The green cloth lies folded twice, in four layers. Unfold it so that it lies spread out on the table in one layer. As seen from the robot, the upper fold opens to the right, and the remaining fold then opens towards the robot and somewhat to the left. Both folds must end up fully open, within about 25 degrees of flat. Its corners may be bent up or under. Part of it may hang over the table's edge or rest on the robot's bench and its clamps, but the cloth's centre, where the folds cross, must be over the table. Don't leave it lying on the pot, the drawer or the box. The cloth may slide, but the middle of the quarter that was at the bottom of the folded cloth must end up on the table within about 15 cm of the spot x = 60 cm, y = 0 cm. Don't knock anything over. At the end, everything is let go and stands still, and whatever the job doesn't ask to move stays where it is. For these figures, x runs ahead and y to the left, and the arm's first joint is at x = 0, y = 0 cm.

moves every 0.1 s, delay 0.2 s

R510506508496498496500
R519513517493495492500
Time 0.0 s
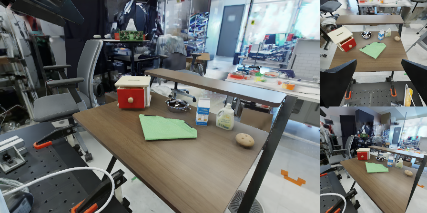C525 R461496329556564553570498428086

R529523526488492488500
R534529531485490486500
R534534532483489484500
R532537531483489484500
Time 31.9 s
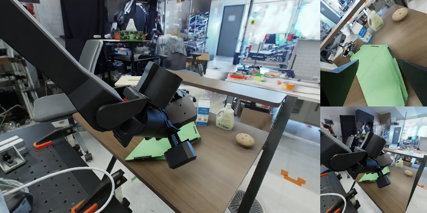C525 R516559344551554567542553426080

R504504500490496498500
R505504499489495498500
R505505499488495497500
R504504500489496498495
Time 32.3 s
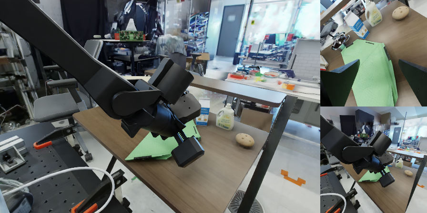C525 R518561344548563561549539422076

R504504500490497498495
R504503500491496498500
R504503499492496498500
R504503500493497499495
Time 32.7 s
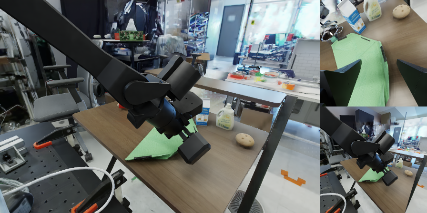C525 R519564344546570554554526420070

R504502500493497498495
R503503500492497498500
R503502500492497498500
R503502499493498499500
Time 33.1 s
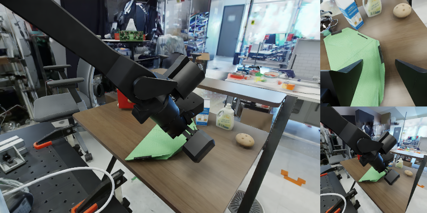C525 R521565343545575549558516421065

R503503499493497499495
R504502500493497498495
R503503500493497498500
R504502499493497498500
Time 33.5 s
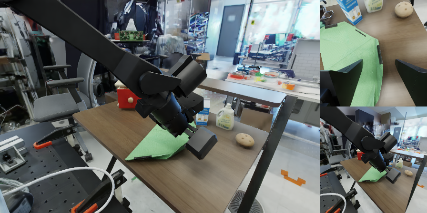C525 R522566343544579543562507422057

R503502500493497499500
R502501500496498499500
R500499500
R500500500
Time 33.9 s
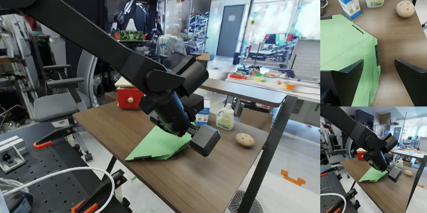C525 R523568343544582537565499424060

hold
hold
hold
hold
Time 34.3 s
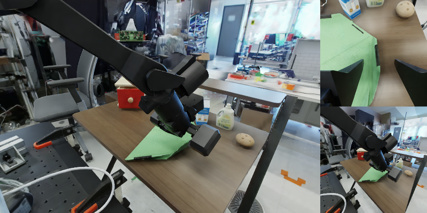C525 R523568343544582537565499424060

R500502502500500500495
R501504502500499500495
R501505503500498500495
R502504502500498500495
R502504503500499500495
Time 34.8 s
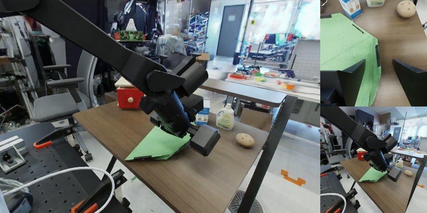C525 R523569344544582538566500425055

R502504502
R500503502500499500495
R499504501500499500495
R499504502500500500495
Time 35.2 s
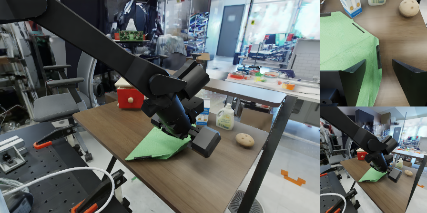C525 R523570344543582538567500425043

R498505502500500500495
R499505502500500500495
R498504502500500500495
R498503503500500500495
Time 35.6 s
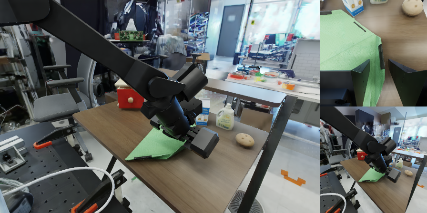C525 R523572345543581539567500426035

R498503502500500500495
R499501501500500500495
R499501501500500500495
R499500501500500500495
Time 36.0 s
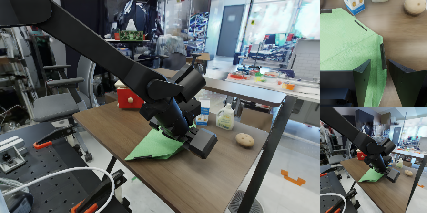C525 R522572346543581539567500426019

R500500500500500500495
R500501499500500500495
R500500500500500500495
R500500500500500500495
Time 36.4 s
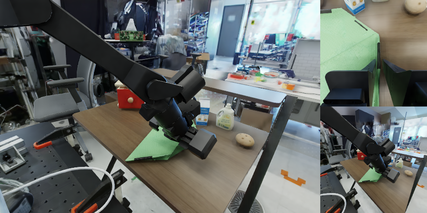C525 R522573346543581539567500426012

R501499501500500500495
R500500500500500500495
R500500500500500500495
hold
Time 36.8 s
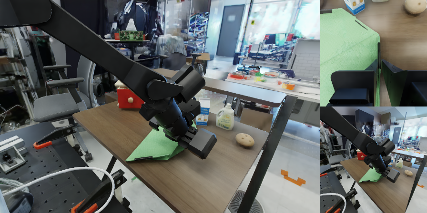C525 R522572346543581539567500426005

hold
R500500500500500500507
R497487498503500497500
R494474497506499493500
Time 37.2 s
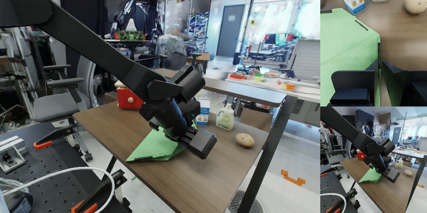C525 R522572346543581539567500426005

R489469494509498493500
R486469493510497494500
R481474492510496495500
R479475492510495496500
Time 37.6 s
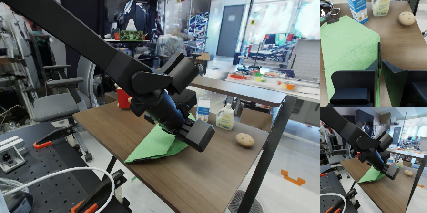C525 R518560343549572549569502428005

R476477494509494496500
R476477494509494496500
R475479495508493496500
R473481498507492495500
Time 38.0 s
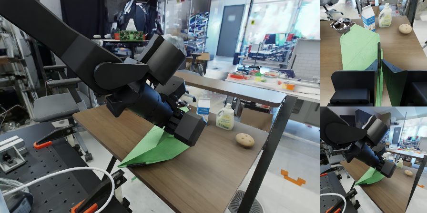C525 R510551341549563560574507433005

R478486501504493495500
R483491503501495495500
R486493504500496496500
R487493504500497496500
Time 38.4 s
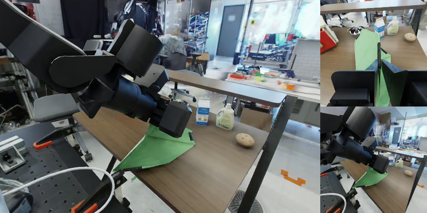C525 R501544341547555569580505441005

R490495502500498496500
R489495503500497496500
R487496505499496496500
R487494506499496495500
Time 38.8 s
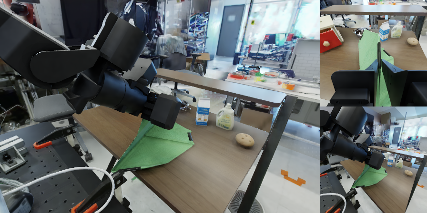C525 R497542342548553570582502443005

R487495506499497495500
R489497503500498496500
R489498504498499494500
R488498505496500491500
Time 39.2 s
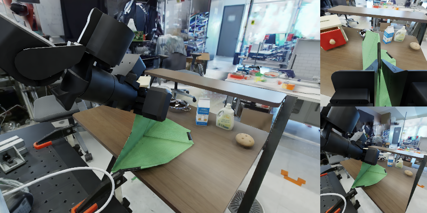C525 R492540345548550572585495447005

R487498506495500490500
R487499505495501489500
R487499505495501488500
R488499504495501489500
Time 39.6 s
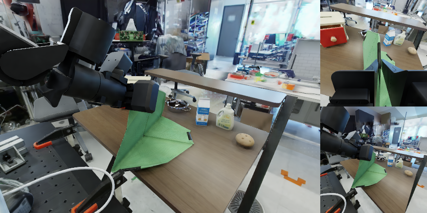C525 R487539347554548570584482448005

R489500504495501490500
R488502505495502489500
R489501504496502489500
R489502504496501490500
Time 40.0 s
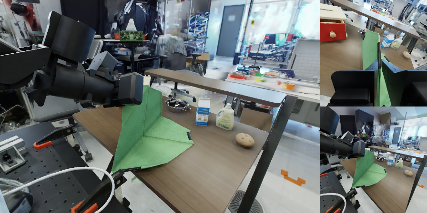C525 R482539349563543565578463449005

R488502505495500489500
R487503505495501489500
R487503505496500491500
R487503505496498493500
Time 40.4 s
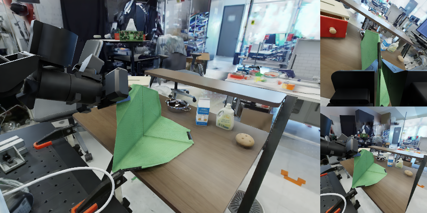C525 R478540351569537562572450452005

R487504505496498493500
R486504506496498493500
R486506506496497496500
R487507505497495499500
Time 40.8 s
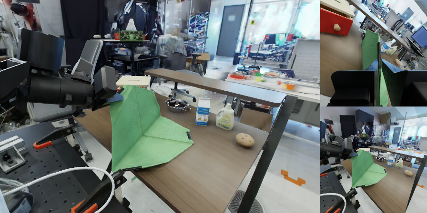C525 R472541354571534562567440457005

R488508504497494501500
R487508505497494501500
R490506504497496501500
R490508504497495503500
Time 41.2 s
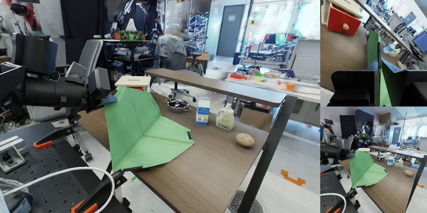C525 R467544355566537566570439464005

R491510504497494506500
R490511505497493507500
R492508504498494506500
R492509504498494507500
